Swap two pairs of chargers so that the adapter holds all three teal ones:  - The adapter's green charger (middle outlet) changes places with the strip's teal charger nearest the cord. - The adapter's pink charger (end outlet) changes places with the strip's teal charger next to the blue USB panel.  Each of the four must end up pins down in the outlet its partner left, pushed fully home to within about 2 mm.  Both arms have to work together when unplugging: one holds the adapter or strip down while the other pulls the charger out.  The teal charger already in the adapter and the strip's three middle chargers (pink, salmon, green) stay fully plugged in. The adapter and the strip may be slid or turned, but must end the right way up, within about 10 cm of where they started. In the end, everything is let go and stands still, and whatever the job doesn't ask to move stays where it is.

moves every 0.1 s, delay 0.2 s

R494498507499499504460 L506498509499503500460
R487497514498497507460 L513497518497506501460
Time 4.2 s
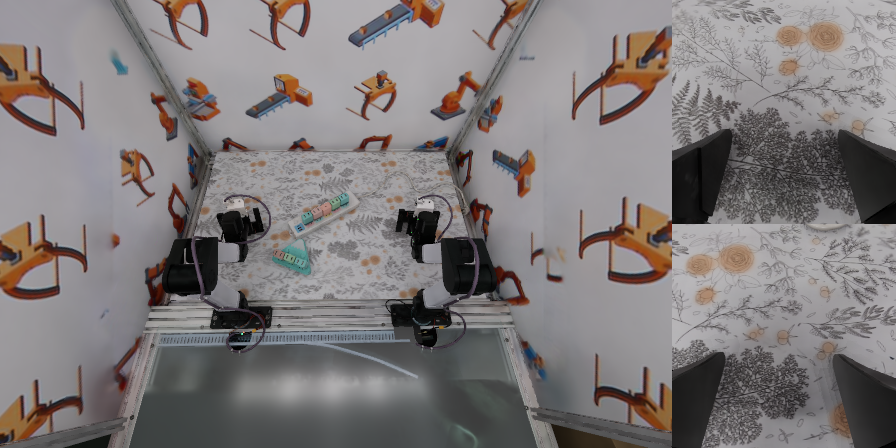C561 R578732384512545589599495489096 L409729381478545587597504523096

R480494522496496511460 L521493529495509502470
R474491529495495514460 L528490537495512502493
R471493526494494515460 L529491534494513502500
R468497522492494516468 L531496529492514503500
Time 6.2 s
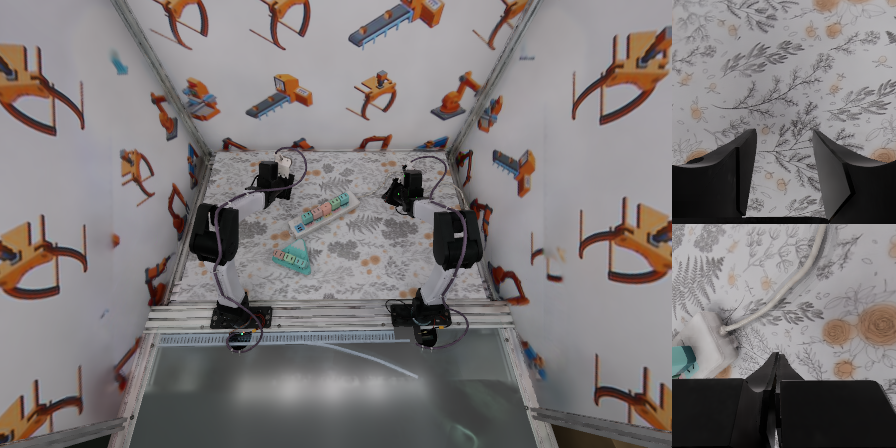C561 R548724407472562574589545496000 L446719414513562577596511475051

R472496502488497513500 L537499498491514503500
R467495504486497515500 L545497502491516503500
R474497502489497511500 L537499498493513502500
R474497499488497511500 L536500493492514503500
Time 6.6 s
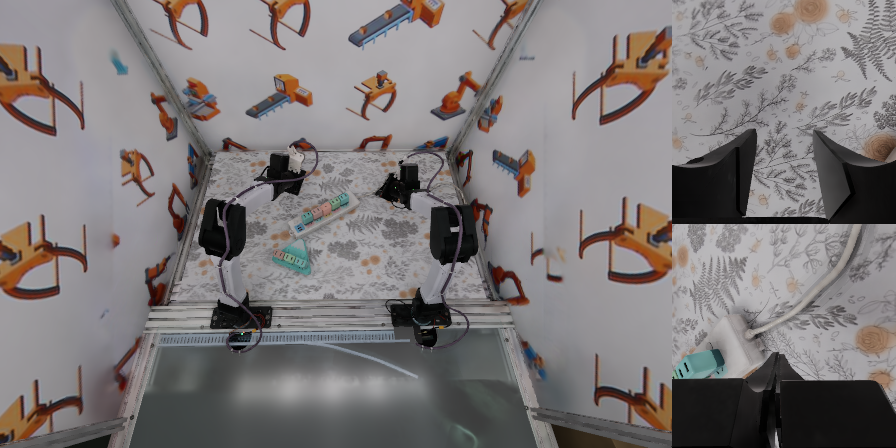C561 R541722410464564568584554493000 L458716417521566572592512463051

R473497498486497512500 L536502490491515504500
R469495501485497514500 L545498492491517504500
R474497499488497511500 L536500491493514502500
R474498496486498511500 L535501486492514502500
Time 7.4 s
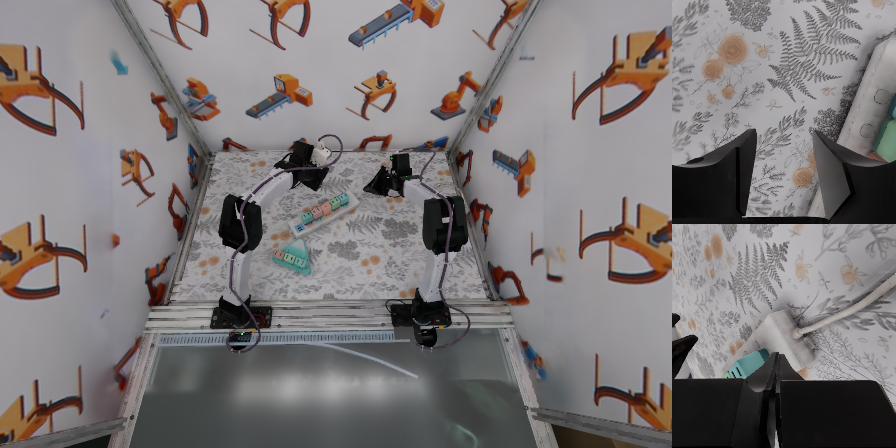C561 R527719413448566554570569483000 L482711417535573559579511439051

R477497493485498510500 L531503475491515504500
R476497495485498510500 L533502477491515503500
R478498494487498509500 L530503477492513503500
R481499493488498508500 L525507476492512503500
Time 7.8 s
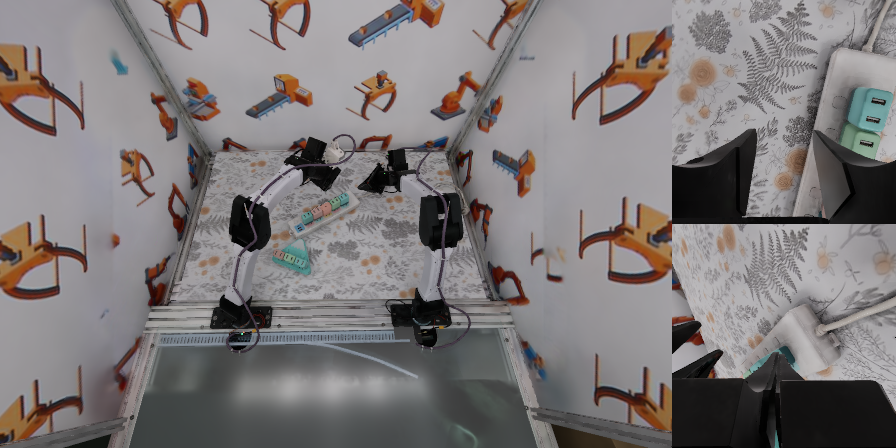C561 R521717413442566547565573477000 L492708413540576551570510430051

R484499493489498507500 L519509478492511503500
R485499494490498506500 L516510481492510503500
R486499495491498505500 L515509483493509503500
R487499494492498505500 L513509484494508502500
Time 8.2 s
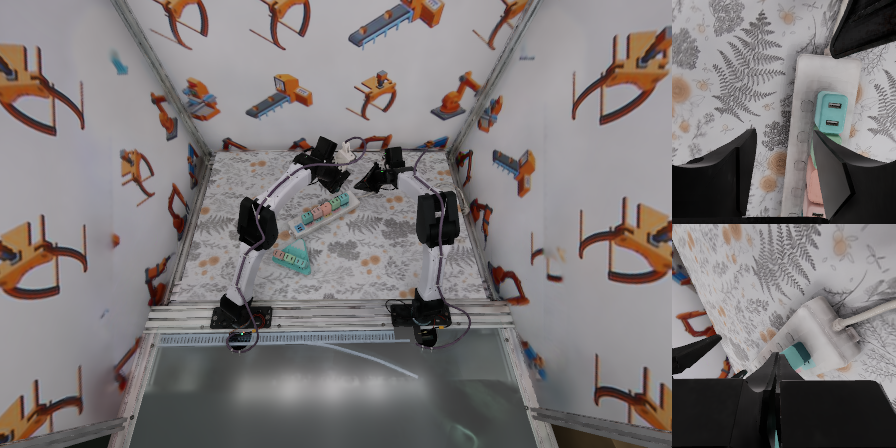C561 R518716413438566542560575471000 L500707409543579544563508423051

R488500494492498504500 L511508485494507502500
R490501495493498503500 L510509487494506502500
R491501496495498503500 L510511489494506502500
R492501495495498502500 L509513488494506502500
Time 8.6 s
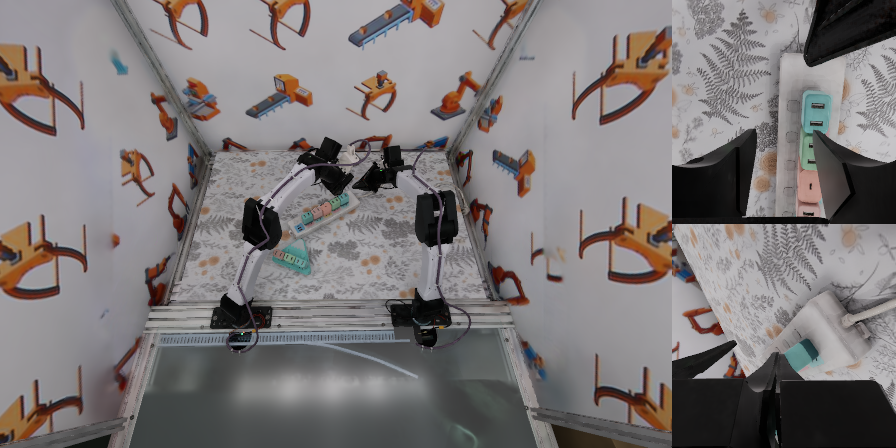C561 R516715413436566540558575468000 L502708407544581540559507420051

R492501495496498502500 L508514487494505502500
R492502495496498502500 L507511488495505501500
R493501496497498502500 L507507491496504500500
R496501497497499501500 L506506492497504500500
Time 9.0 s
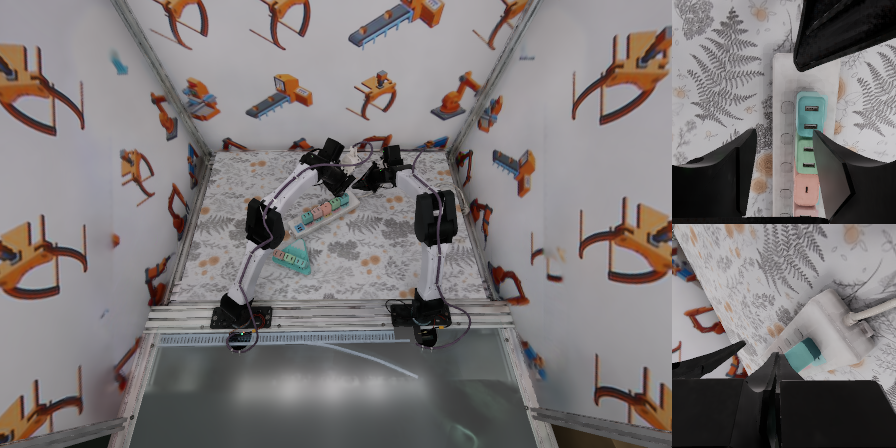C561 R515715412436566539558575467000 L504710406543582537558506419051

L505506492497503500500
L505506492497503500500
L505507492497503500500
L505506493497503501500
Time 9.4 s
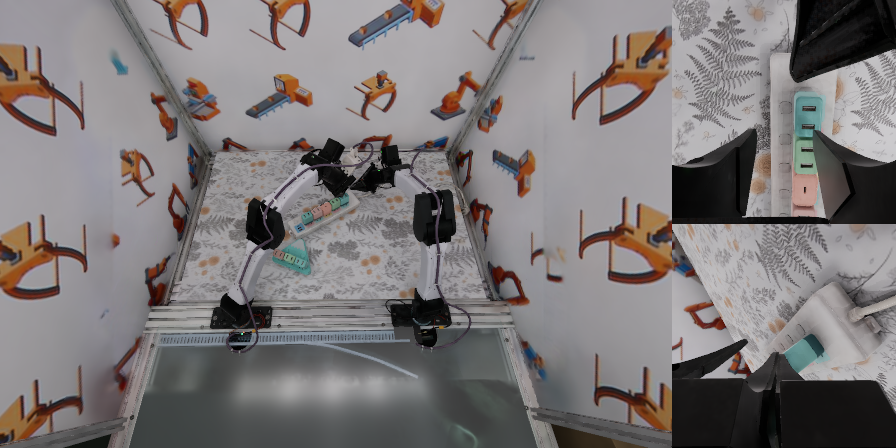C561 R514716411434567536557575466000 L504710405544582536557506418051

L503506494497503501500
L501505497
hold
L499496502
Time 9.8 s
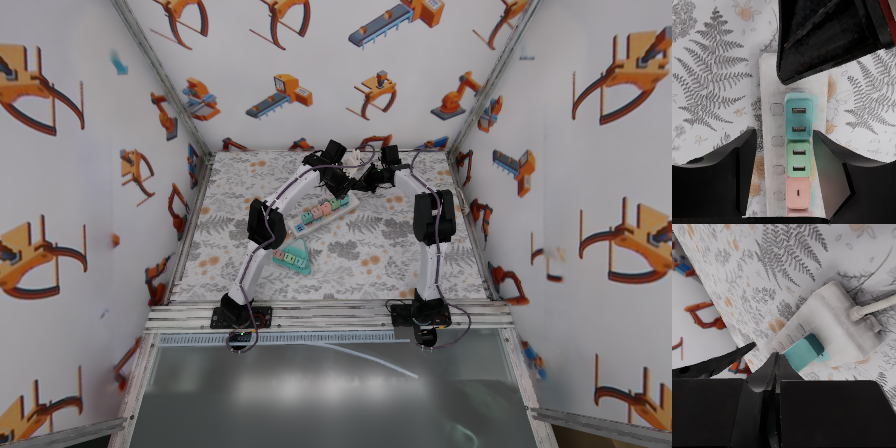C561 R514716411434567535557574465000 L505712403544583533555504416051

L500495503
L499497503
L499499502
L499500502
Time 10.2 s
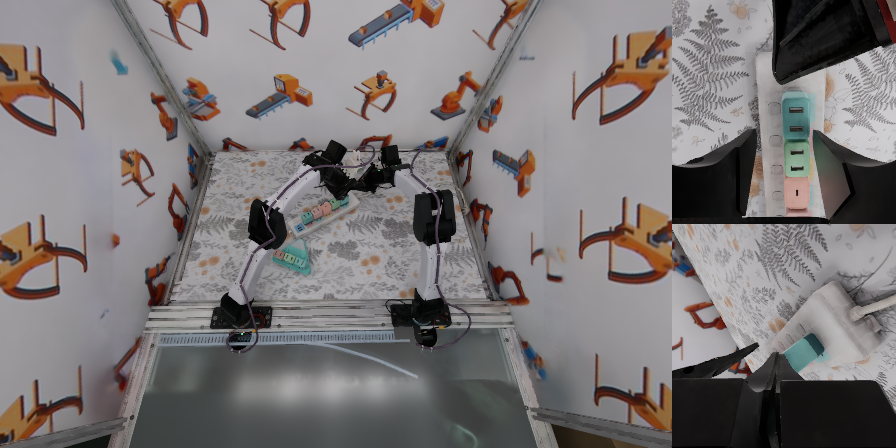C561 R514716411434567535557574465000 L506712403544584532554503416051

hold
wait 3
R502507499 L505500499500499500493
R503514497501499500500 L510500497499499501493
R505523495 L510505497
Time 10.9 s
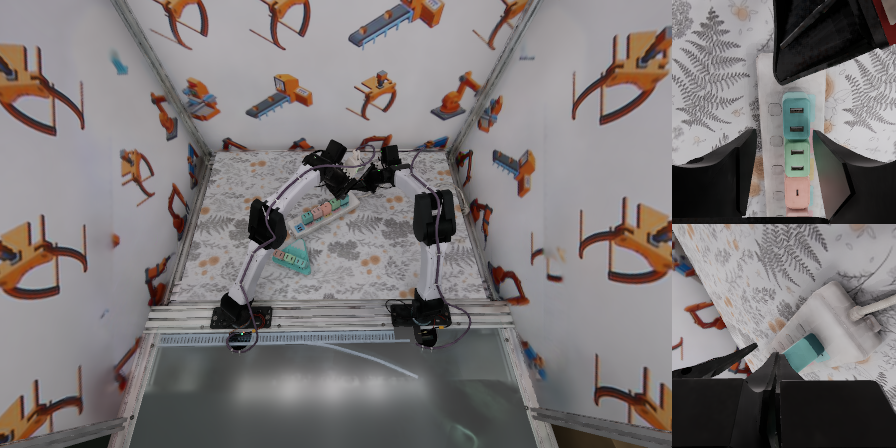C561 R514716411434567535557574465000 L506711403545583532554504416049

R505530494 L509510494497498502500
R505528495 L505513492496498503500
R503523498 L503516495497497503500
R502519500503498501500 L500515497497497503500
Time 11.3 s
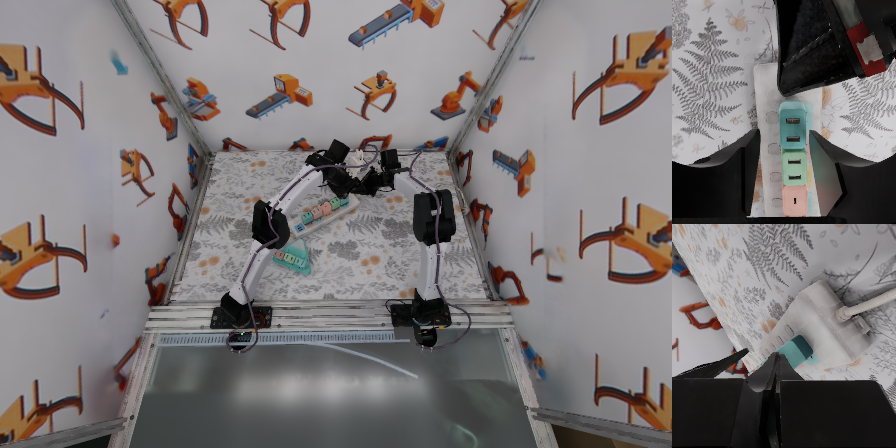C561 R514721409435568534557574464000 L508712403545583532553503415044

R502517500503498501500 L499514497498497502500
R502516499503498500500 L499515497498497502500
R503516497 L500515498498497502500
R504516497501499499500 L501511500500497501500
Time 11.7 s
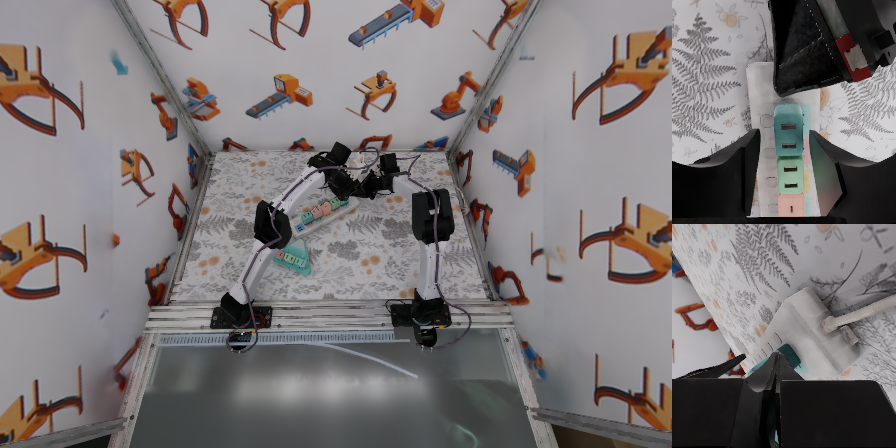C561 R514725409434567534557574465000 L509716402544585529553502415044

R504517497 L502510502500497501500
R505518496 L502512502500497501500
R505516496 L502509502501497501500
R504513497 L503506502501497500500
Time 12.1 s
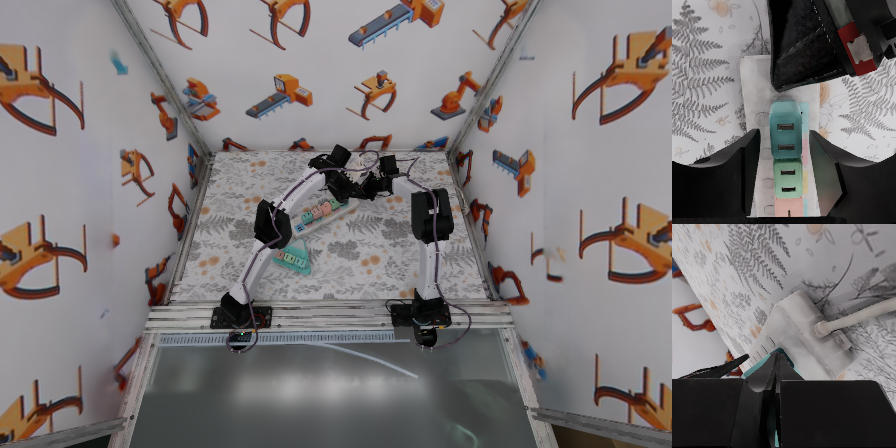C561 R514727409434567534557574465000 L508718402543586528553501415044

R504510498 L503505502501497500500
R504509499 L503505502501497500500
R504509498 L502505502501497500500
R504509498 L502505502501497500500
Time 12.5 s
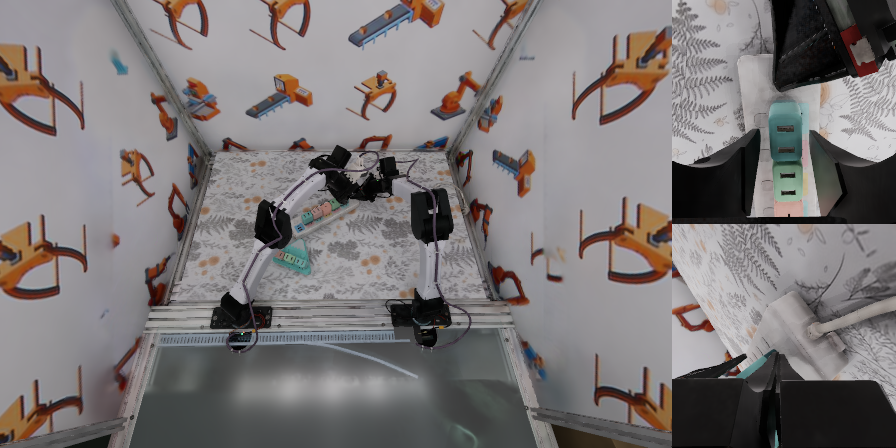C561 R514728409434567534557574464000 L508719402542586527553501415044

R504508498 L502504502
R504505500 L502500503
R503503500 L501498503
R503503500 L500498502
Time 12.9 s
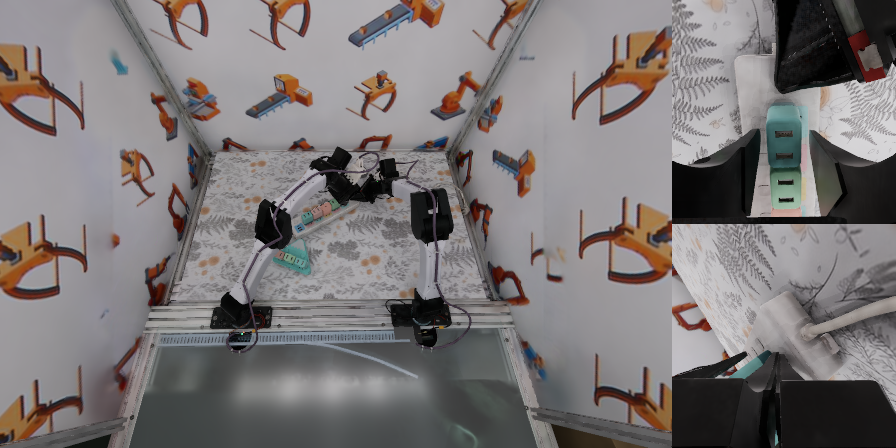C561 R514729408434567534558574466000 L509721401542586527555500416044

R503503499 L499499501
R502503499 L498499500
R502503499 L499499500
R502503499
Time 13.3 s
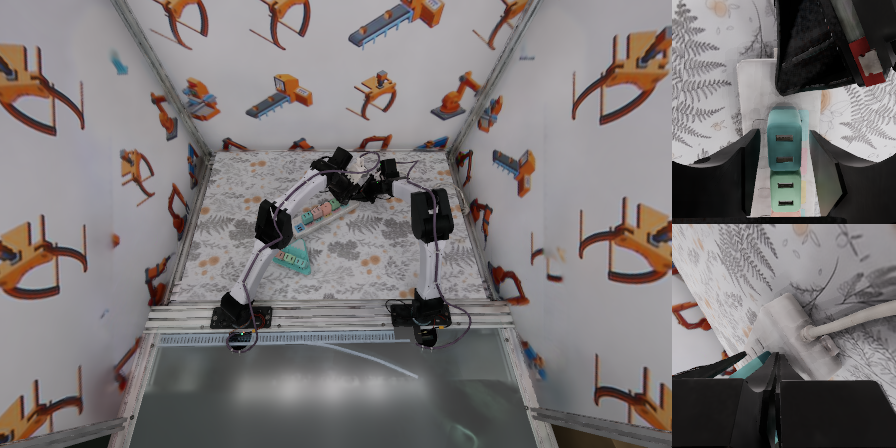C561 R514729408434566534558575467000 L509721402542586529555501417044

R502503499 L500497500
R502503499 L500497500
R502503499 L500497500
R502503499 L500497500
R502503499 L500497500
R501503499 L500497500
R501503499 L500497500
R501502499 L500497500
R501502499 L499497500
R501502499 L499498500
R501502498 L499498500501501500460
R501502499 L499498500501500500460
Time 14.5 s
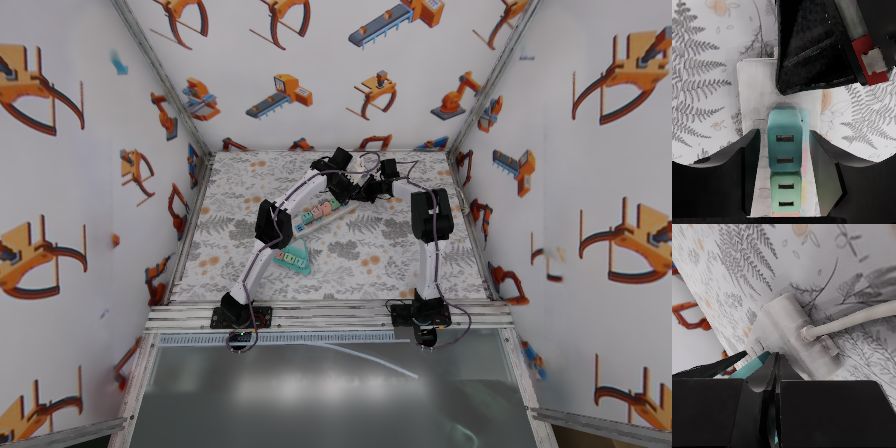C561 R514729408434566534558575467000 L509721402542586529555501417044

R501502499 L499498500501500500474
R500502499 L499498500501500500473
R500502498 L499498500501500500473
R505516493495501496500
R509529487491502493500
R510534486490502492500
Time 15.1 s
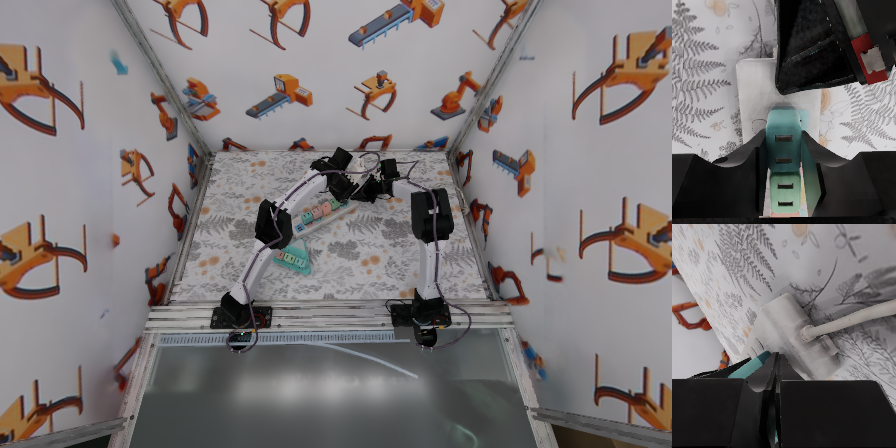C561 R515729408433566534557575467000 L509721402542586529555501417027

R512539483488503491500 L504485505503501498490
R514545480486503489500 L510471510507501495490
R515547479486503489500 L511467512508501494490
R515547479486503489500 L514453515510501491490
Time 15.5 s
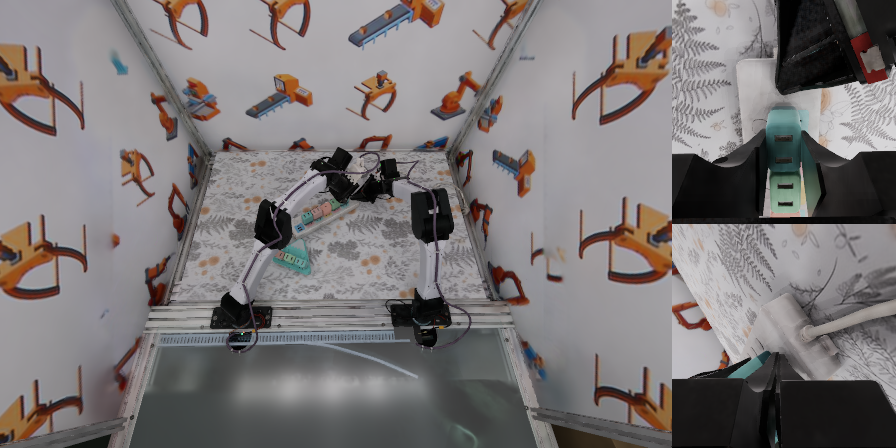C561 R515729408433566534557575467000 L509721402542586529555501417027

R515546479486503489500 L517439519514501488490
R515546479486503489500 L517438519514501487490
R515546479486503489500 L517434518515501487490
R515546479486503489500 L517430518516501486490
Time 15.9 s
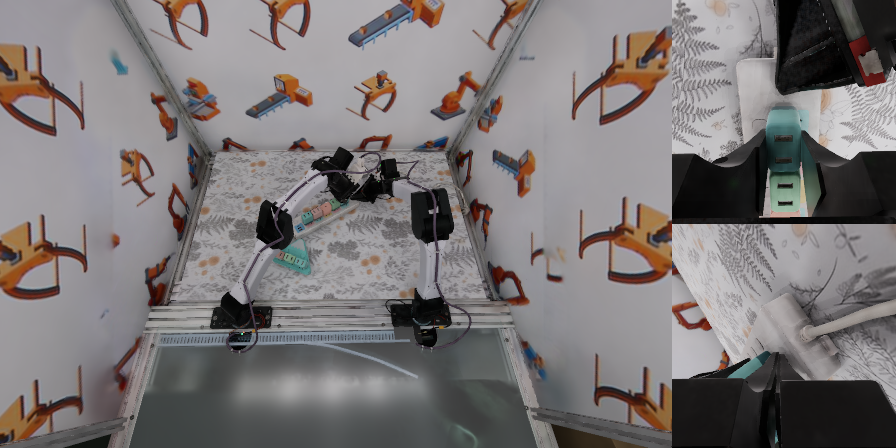C561 R515729408433566534557575467000 L509721402541587529555502417027

R515546480486503489500 L517430519516501486490
R515546480486503488500 L517430519516501485490
R515546480486503488500 L517430519516501485490
R516546481486504488500 L517430520516501485490
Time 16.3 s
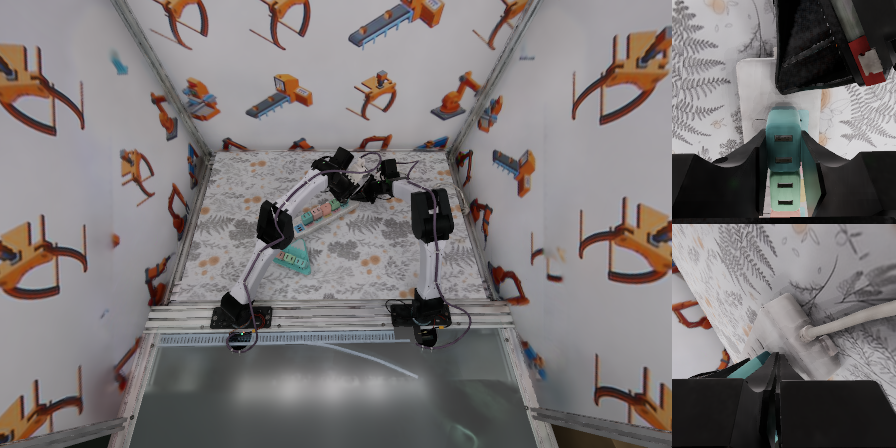C561 R514729408433566534557575467000 L509721402540587528555502417027

R516546481486504488500 L518430520517501485490
R516546481486504488500 L518430520517501485490
R516546481486504488500 L517431519516501485490
R516546481486504488500 L517432519516501486490
R516547481486504488500 L514436516514500487490
R516549481486504486500 L510442512513500489490
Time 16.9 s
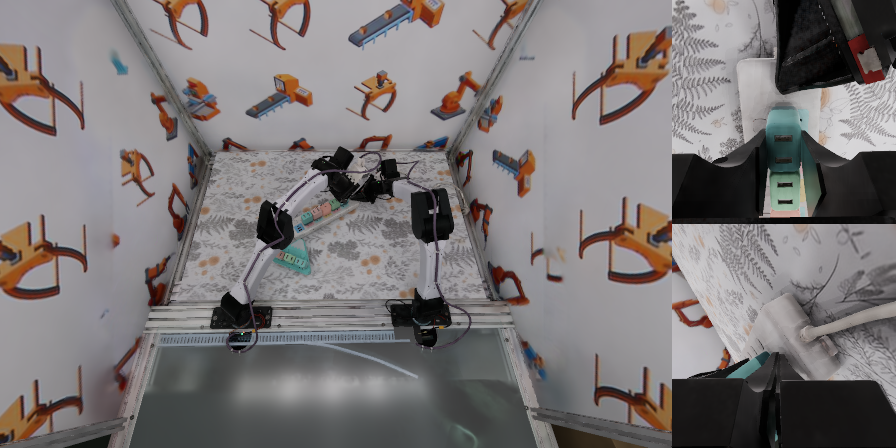C561 R514729408432565533556576467000 L509720402540587528555502417027

R511537484490503489500 L504463504507500493490
R509531488492503491500 L493531489491500506490
R509531488492503490500 L493596489478500516490
R509531488492503490500 L494630491471500521490
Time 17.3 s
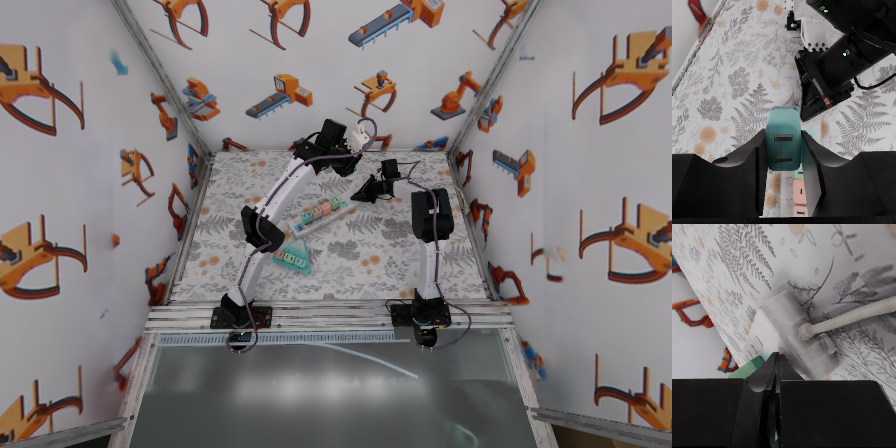C561 R515729408432565533556576467000 L513679407558563552557514419027

R509532488492503490500 L494632490471500522490
R509532488492503490500 L494631490471500522490
R509531488492503490500 L493629490471500521490
R509532488492503490500 L493624489472500521490
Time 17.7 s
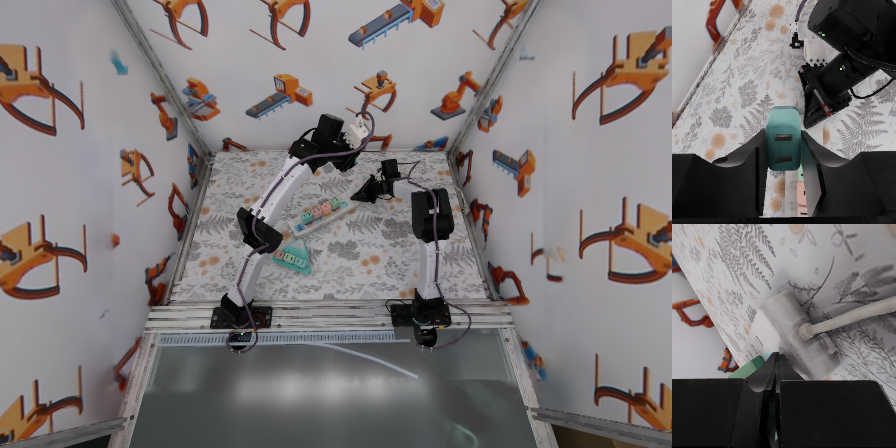C561 R515729408432565533556576467000 L513672407561557555558516420027

R509532488492503490500 L492610489475500518490
R509532488492503490500 L493587490480500515490
R507526491493502492500 L493561491486500511490
R506522493495502493500 L496537494491500507490
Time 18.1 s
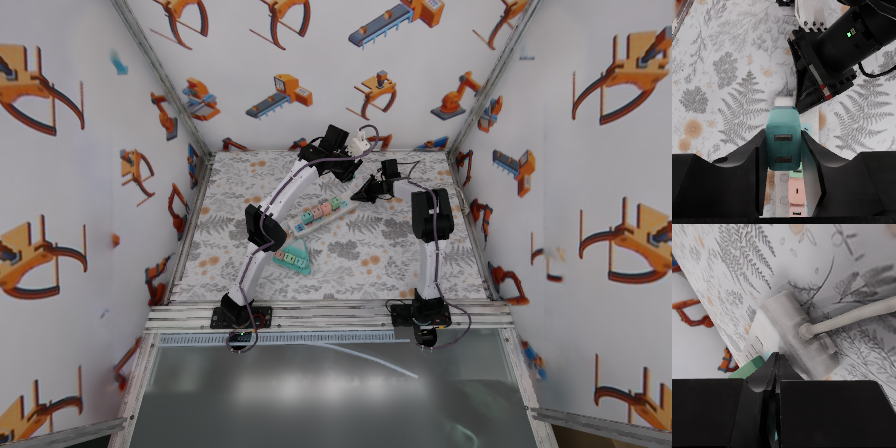C561 R515729408432565533556576467000 L513688406555569547556511418027

R504518494496502493500 L497520496495500504490
R504516496497502494500 L498511499497500502490
R503515496497502494500 L499510500
R503512497498502495500 L499509500
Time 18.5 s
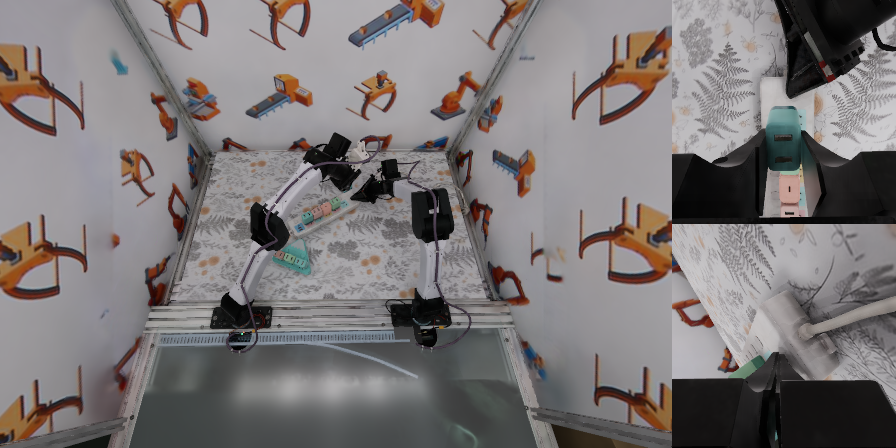C561 R515729408432565533556576467000 L511700404549578539555507417027

R502510498499502495500 L499508499
R501507499499501496500 L498507499
R500505500500501497500 L498507498
R501505500500501497500 L499504499
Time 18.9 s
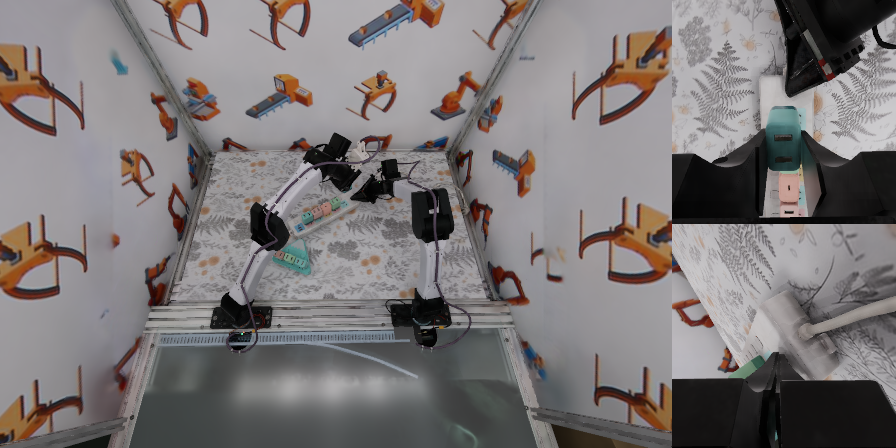C561 R515729408432565533556576467000 L511701403549579538555506417027

R501505500500501496500
R501506500500501496500
R501505500500501496500
R500505500500501496500
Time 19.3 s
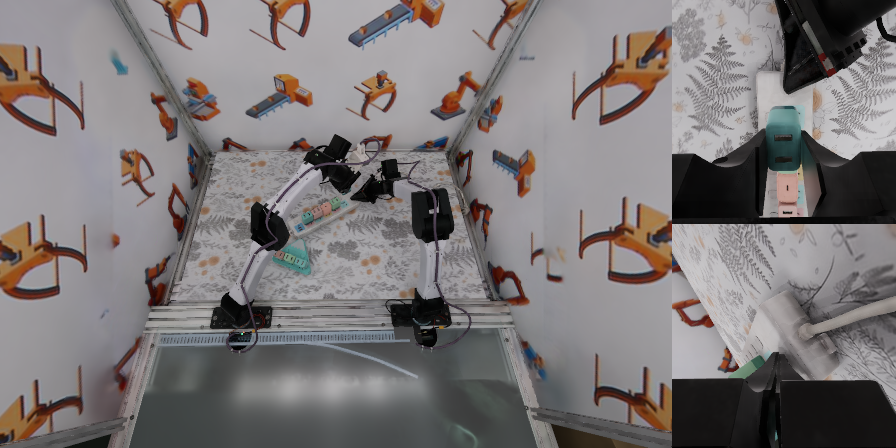C561 R515729408432565533556576467000 L510703403548580537555505417027

R500505500500501496500
R501505500500501496500
R501505500500501496500
R500505500500501496500
R500505500500501496500
R501505500500501496500
R501505500500501496500
R500505500500501496500
R501488502504501498500 L492489502502499500490
R501470504507501499500 L484480504503499499490
R503459504510501500500 L470478507503500500490
R504449505512501501500 L457475511504500500490
R503445505513501502500 L457476512504499500490
R498436507514501504500 L456481510503500501490
R493431505515500505500 L459487508503501501490
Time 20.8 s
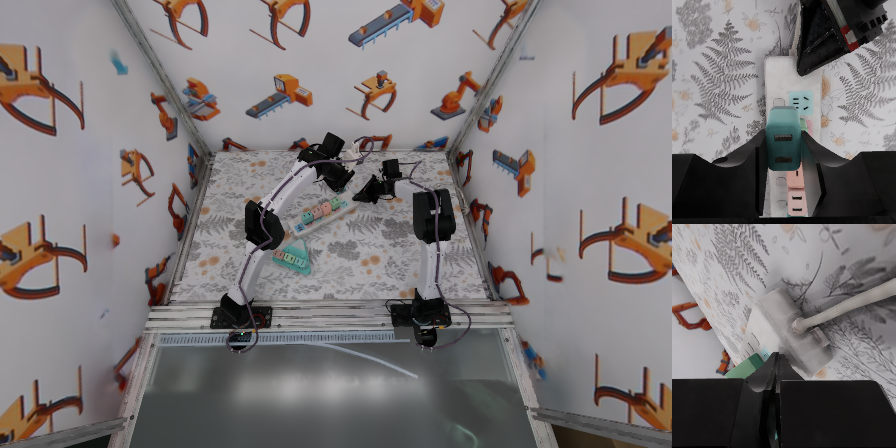C561 R517729407434567534557574465000 L503701404547581536555505417027

R490428504515500506500 L458492505501502502490
R485435499511501506500 L455493504
R479443495506503506500 L453490504502502501490
R476451492502504506500 L453490501
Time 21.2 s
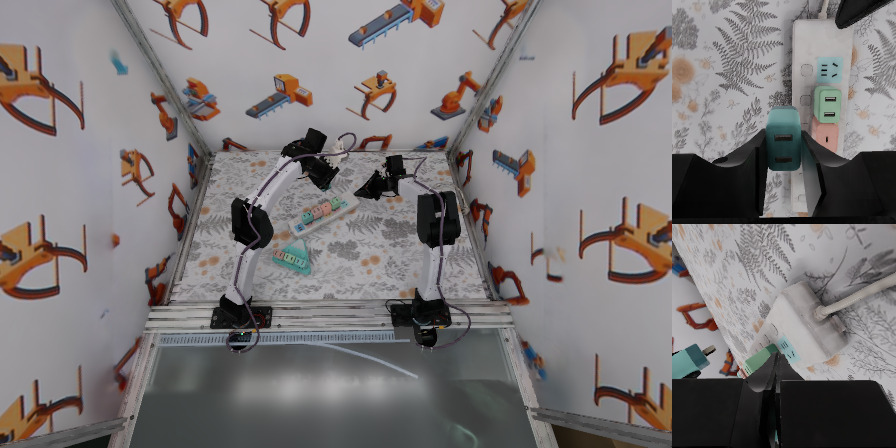C561 R518721408435565539557576469000 L489701406544582535556506417027

R468457486499505507500 L455487501503502500490
R462459482497505507500 L456489498502502500490
R460458480495506507500 L457490498502502500490
R461457482495508507500 L456494494
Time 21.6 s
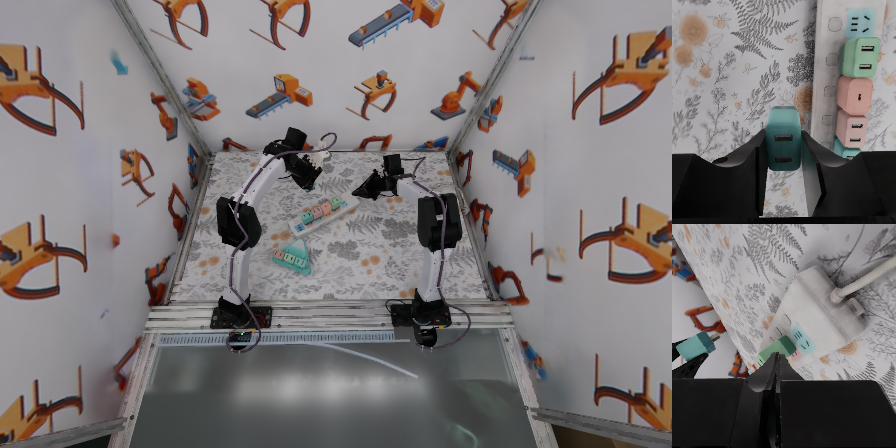C561 R516718406436566539555575463000 L475702405542584534556505418027

R463457481495509507500 L456497491500502501490
R465459480494510507500 L456498490
R464461478494511507500 L460504490500503500490
R464462477493511506500 L462511487498503500490
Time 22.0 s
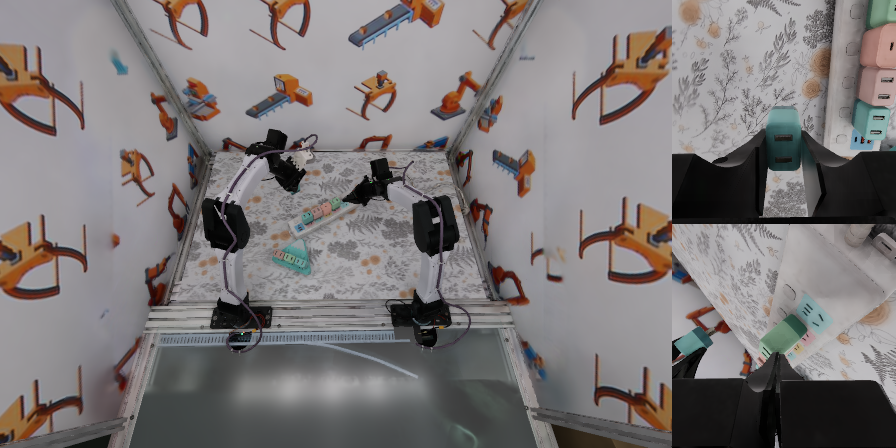C561 R505719397438571533552569449000 L459703403541585532557504418027

R466463478494511506500 L468513489499502499490
R466466477493512506500 L476519492
R467469475492514505500 L481521494502502499490
R473468481495511506500 L489512499504502499490
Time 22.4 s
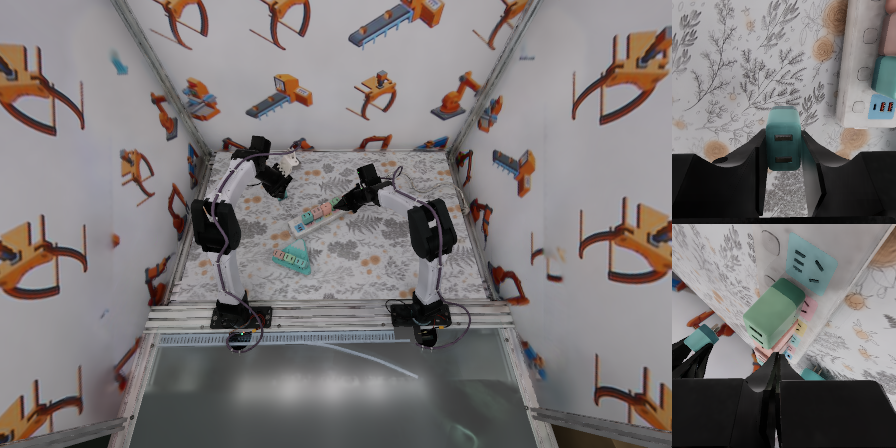C561 R496720389442576528547560435000 L447709399540587528557500418027

R477467486498510506500 L494511505505502498490
R482467491500509506500 L498511507506502498490
R483467492500508506500 L498513505505501498490
R482465494502505506500 L498507505504500499490
